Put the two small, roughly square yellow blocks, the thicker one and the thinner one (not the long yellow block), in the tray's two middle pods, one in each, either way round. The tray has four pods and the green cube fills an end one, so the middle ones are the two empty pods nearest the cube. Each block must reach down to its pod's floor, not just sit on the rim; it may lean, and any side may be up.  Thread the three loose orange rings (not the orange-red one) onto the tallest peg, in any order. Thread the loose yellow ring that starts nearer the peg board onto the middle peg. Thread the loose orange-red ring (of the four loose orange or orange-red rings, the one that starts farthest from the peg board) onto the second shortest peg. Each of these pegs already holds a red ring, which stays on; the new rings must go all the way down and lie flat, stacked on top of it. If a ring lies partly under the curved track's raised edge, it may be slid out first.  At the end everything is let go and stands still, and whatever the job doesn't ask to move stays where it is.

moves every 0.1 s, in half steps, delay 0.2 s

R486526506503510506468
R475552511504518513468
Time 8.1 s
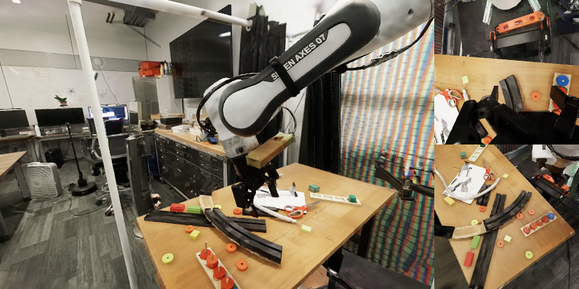C514 R530578366538592491427524436084e597467311

R452596520513548530471
R436630527520574545480
R435652531525584551489
R439658530530584550500
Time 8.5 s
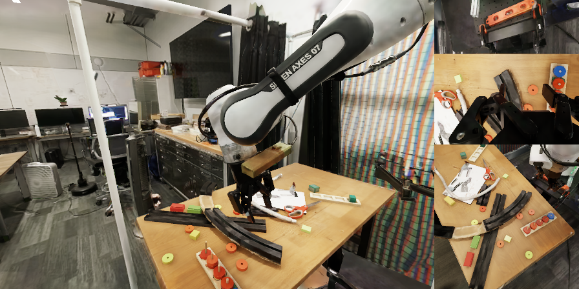C514 R525586368528596491418519446058e595467314

R456640521521562533500
R469622511511540520500
R480588508506520508500
R484562510504512504500
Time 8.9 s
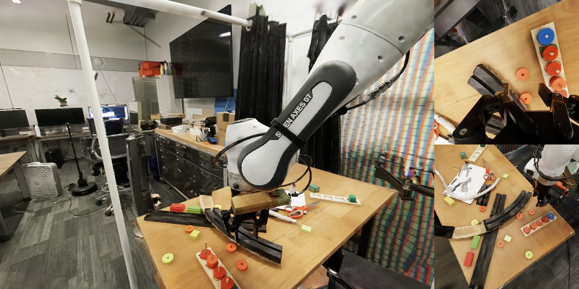C514 R516609372503600498402503481052e589468320

R490534510503506503500
R493514510
R493502510
R493498510
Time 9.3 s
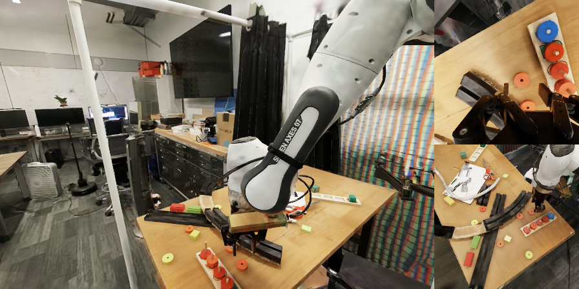C514 R515619371501600499401500486052e583471327

R494498508
R496498507
R496498504
R497500503
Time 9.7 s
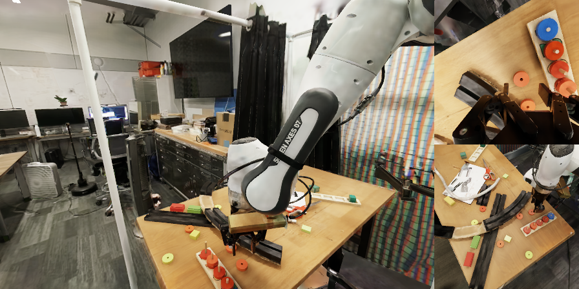C514 R515619372500600500401500487052e582471327

hold
hold
hold
hold
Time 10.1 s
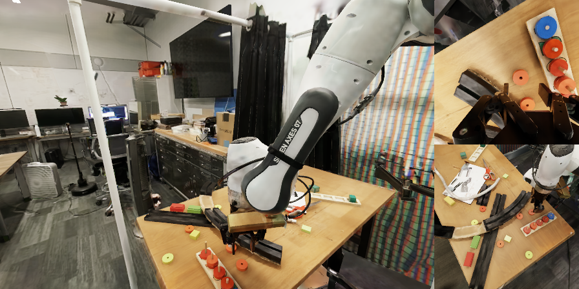C514 R514619373500600500401500488052e582471328

R499526501
R497552503
R499566501
R500574503
R501560504
R500546506
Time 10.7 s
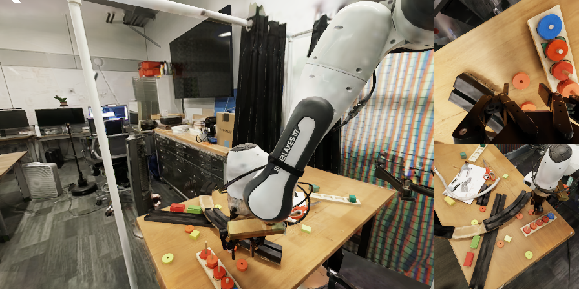C514 R514625372500600501401500487052e579473331

R499526507
R497512506
R499502504
hold
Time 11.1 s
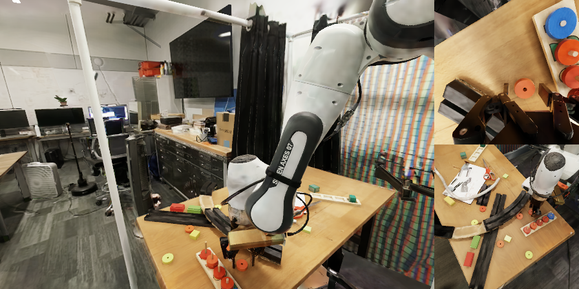C514 R514632372500600500401500488052e575476336

hold
hold
hold
hold
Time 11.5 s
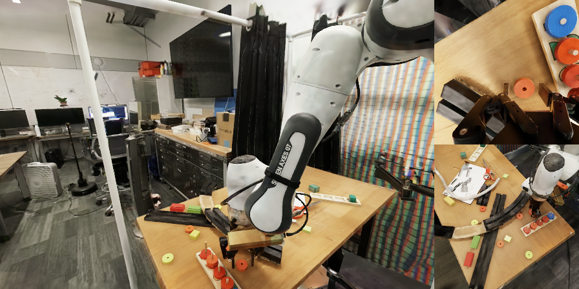C514 R514632373500600500401500488052e574476337

hold
hold
hold
hold
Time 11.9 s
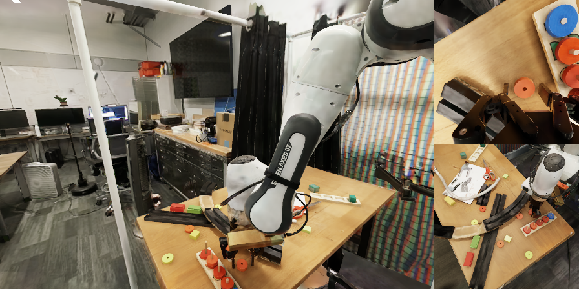C514 R514632373500600500401500488052e574476337

R500498500499502499460
R500498500499502499460
R500498500499502499460
R501498499499500499460
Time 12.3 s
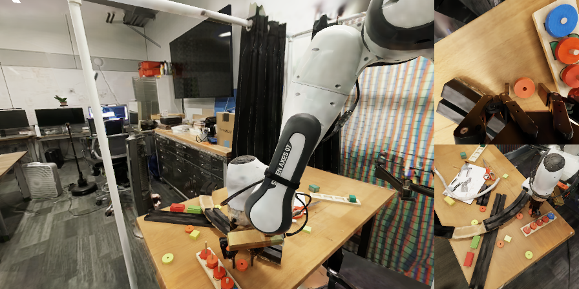C514 R514632373500600500401500488044e574476336

R503498497499500499465
R503498497499500499465
R503498497499500499465
R503498497
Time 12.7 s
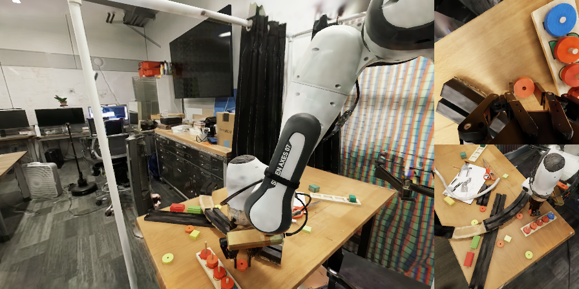C514 R514632373500600500401500488035e574476336

R503498497
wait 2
R501472499
R500446500
R494404503
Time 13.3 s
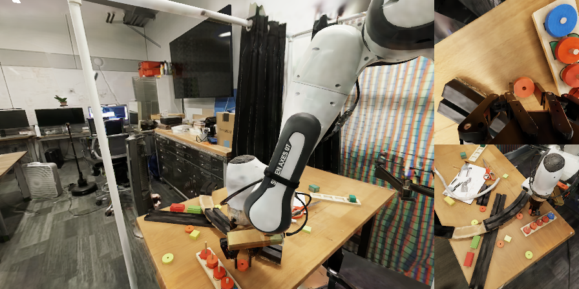C514 R514632373500600500401500489035e574476336

R490372507
R460378517501480501490
R433398527501466501490
R398442537501446501490
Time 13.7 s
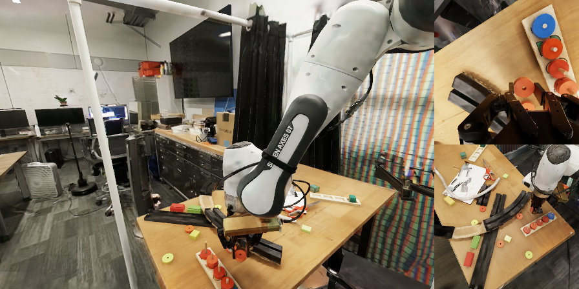C514 R512620373501600499401501489035e579472330

R373482545500432500490
R375518545499436499490
R387546545497444497490
R421562537497464497490
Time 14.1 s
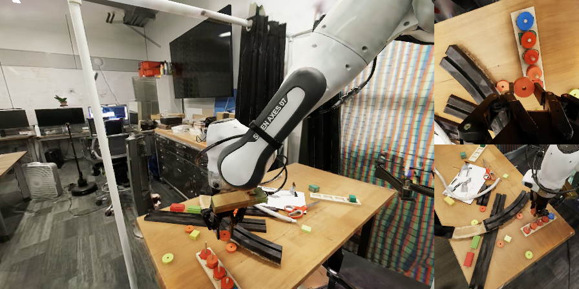C514 R498606376499600501406500465035e581471327

R448564530497478497490
R470550521500486497490
R482532518501490499490
R487520516503492500490
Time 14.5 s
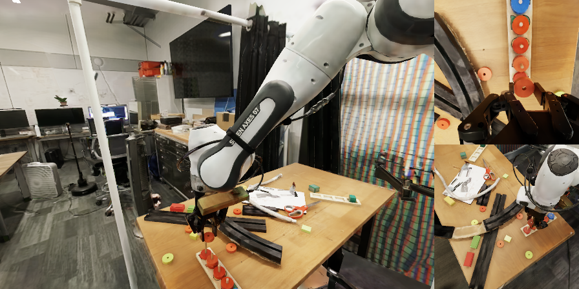C514 R488611379500600499413500451035e573476335

R490514516503492500490
R491514514503494500490
R493514513503494500490
R494516511
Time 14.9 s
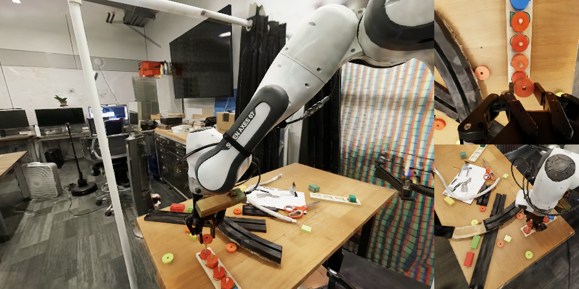C514 R487613380500600499414500449035e571477337

R494512508
R496508507
R494504506
R496500504
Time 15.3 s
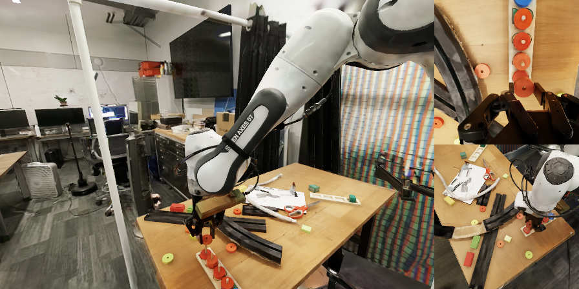C514 R486614381501600499415501448035e570478338

hold
hold
hold
hold
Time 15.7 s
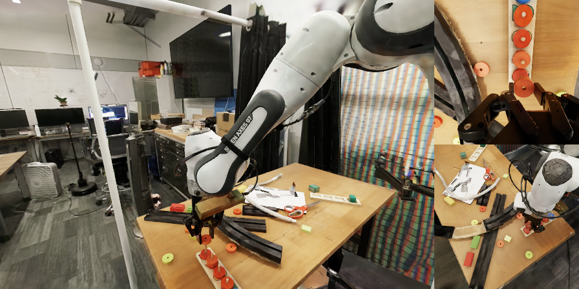C514 R486615382501600500415500447035e570479338

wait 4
R503500497
R501502499
R500504500
R500504500
R500506500
R500508500
R499508499
R499510499
R499510499
R500510500
R500512500
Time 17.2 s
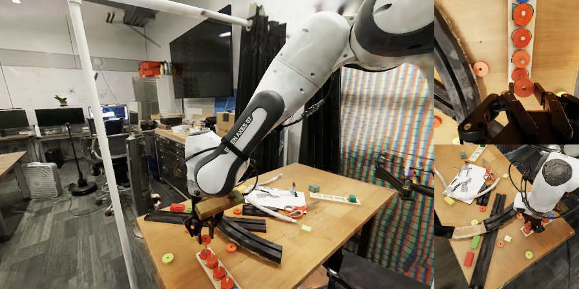C514 R485615382500600500415500447035e569479338

R500512500
R500514500
R500524500
R500532500
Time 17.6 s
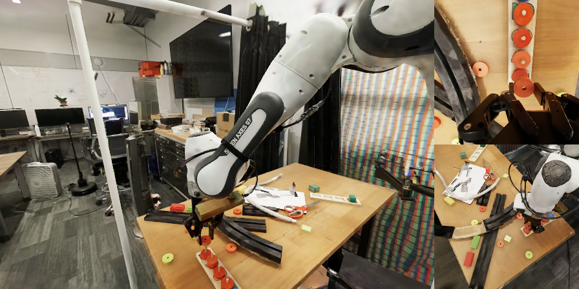C514 R485616382500600500415500447035e569479339

R500540497
R500544497
R500544497
R500544497
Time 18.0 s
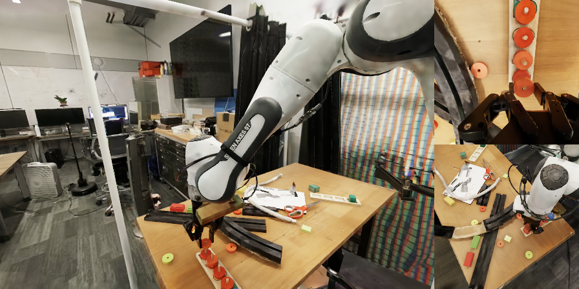C514 R486620382500600500416500446035e567481340

R499532499
R499522499
R497512500
R497506500
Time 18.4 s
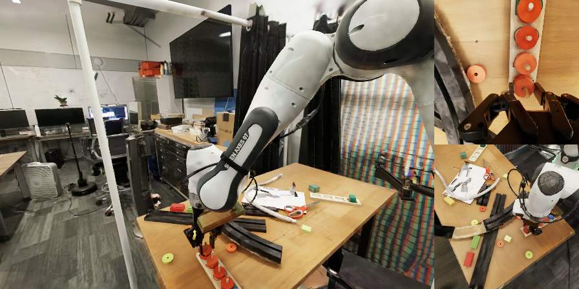C514 R486625382500600500416500445035e565483342

R497504500
R497504500
R497504500
R497504500
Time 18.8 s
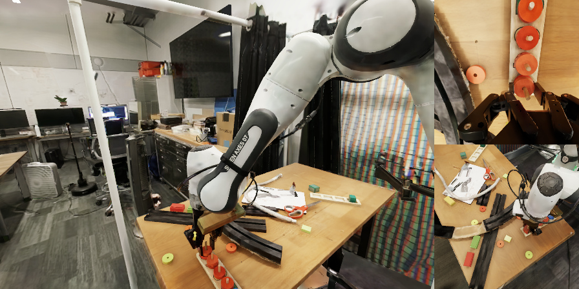C514 R486626382500600500416500445035e565483342

hold
hold
hold
hold
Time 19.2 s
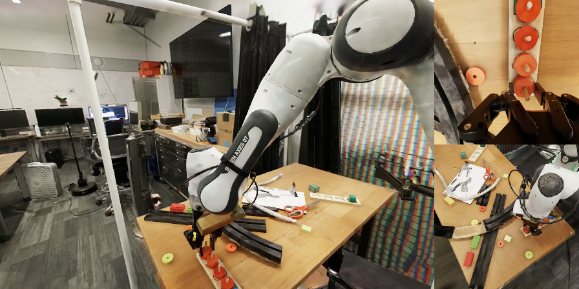C514 R486626382500600500415500447035e565483342

hold
R497500500500500500517
R499498501500500500517
R500472500500498500517
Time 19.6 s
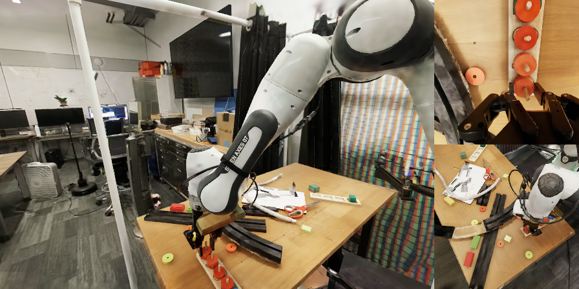C514 R486626382500600500415500448035e565483342

R500444500500498500510
R518416504500510500500
R542394506499522499500
R562406506497560497500
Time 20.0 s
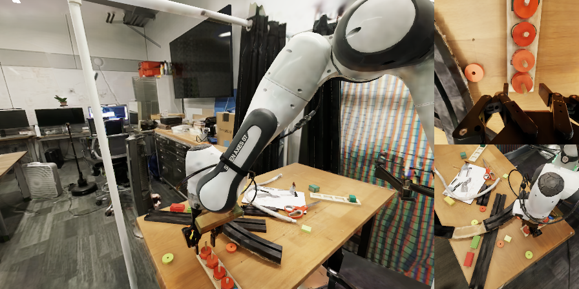C514 R484624383499600501415500448052e565483342

R578428504497592497500
R585458500494616497500
R589478496494626497500
R585492495494628497500
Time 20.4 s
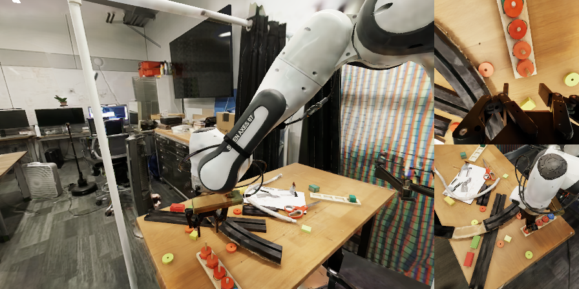C514 R488613387499600502403499477052e571478337

R582496492496628499500
R574512489494602500500
R568526489496576501500
R550530487496544501500
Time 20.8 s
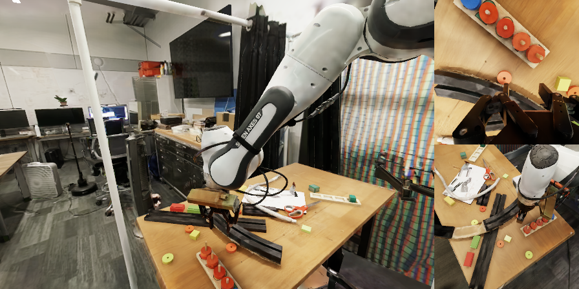C514 R499614391501600502408500540052e574476336

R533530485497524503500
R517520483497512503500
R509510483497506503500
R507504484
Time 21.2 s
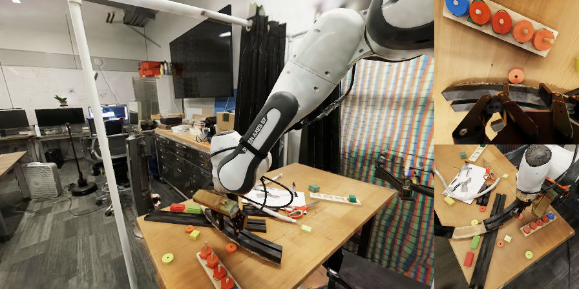C514 R505618391502600502420500560052e574476336

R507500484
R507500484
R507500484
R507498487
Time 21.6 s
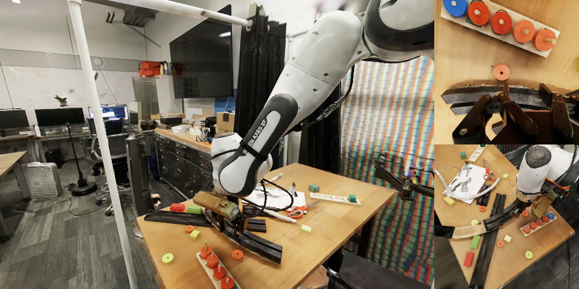C514 R505619391501600501421500561052e574476336

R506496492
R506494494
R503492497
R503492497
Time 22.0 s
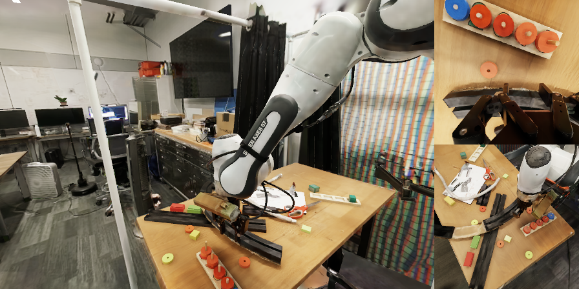C514 R506620390501600500422500562052e574476336

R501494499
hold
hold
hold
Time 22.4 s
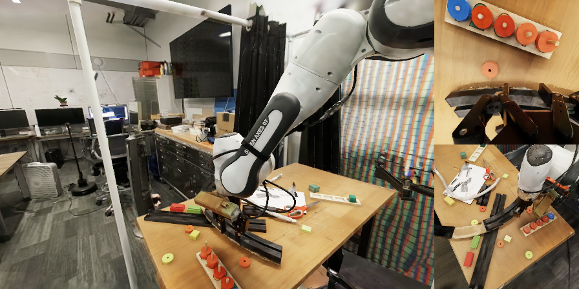C514 R506619389500600501422500563052e575476335

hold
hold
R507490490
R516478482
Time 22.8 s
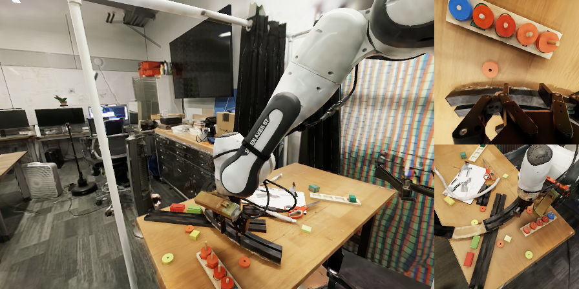C514 R506619389500600501421500562052e575475335

R534478455
R552480431
R558490425
R555498428
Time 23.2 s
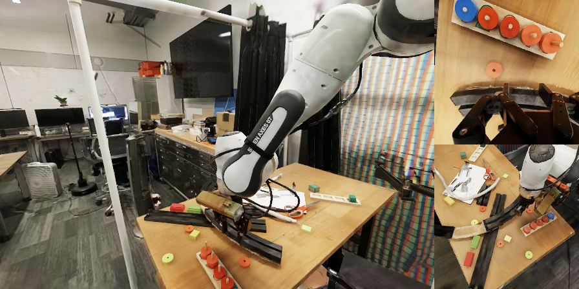C514 R508617386500600500421500562052e577474333

R538506451
R523512469
R509510486
R500506494
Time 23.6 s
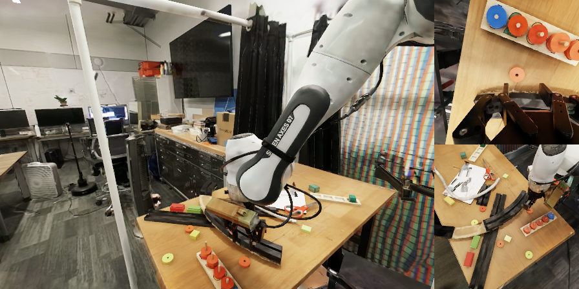C514 R516618377501600499420501560052e582471328

R496502499
R494500500501506501500
R494498500
R494500500
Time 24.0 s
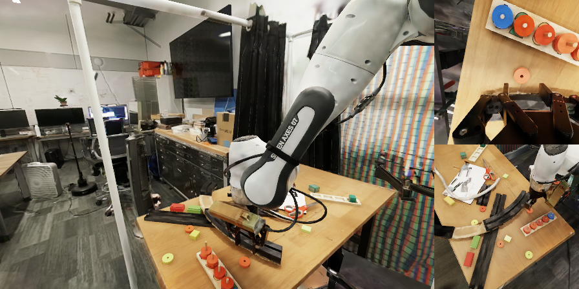C514 R517619376501600500420501560052e583471327

R496500499
hold
hold
hold
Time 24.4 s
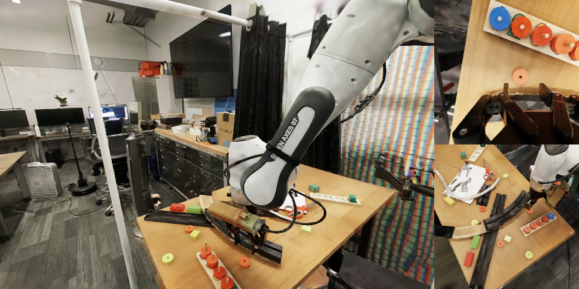C514 R517619375500600500422500562052e583471327

hold
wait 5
R501526501
R501552501
R501570501
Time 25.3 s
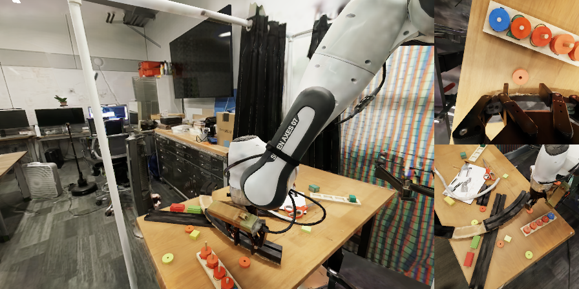C514 R516619375500600500422500562052e582471328

R500578503
R499568504
R499554507
R497534511
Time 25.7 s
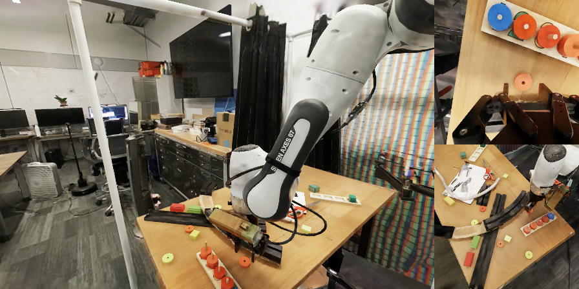C514 R517626374500600500422499562052e578473331

R496520513
R494510514
R493506513
R493506513
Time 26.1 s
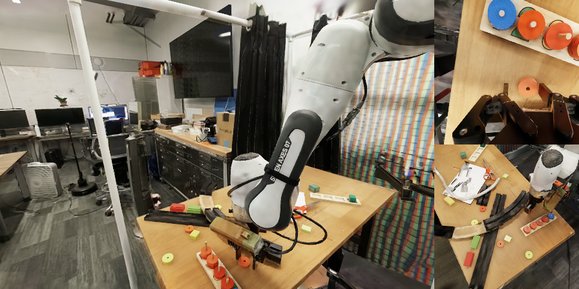C514 R517631374500600500422500562052e575475334

R493506513
R494508511
R496508507
R499506501
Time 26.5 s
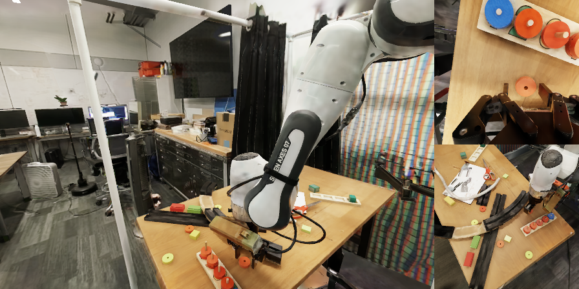C514 R517631375500600500422500562052e575475334

hold
hold
R500496497
R500496497
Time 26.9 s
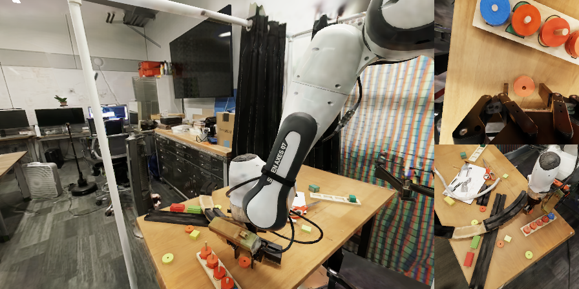C514 R517632376500600500422500562052e573476336

R501496499
R503496500
R503496500
R503496500
R501496499
R501496499
R501496499500500500460
R501496499500500500460
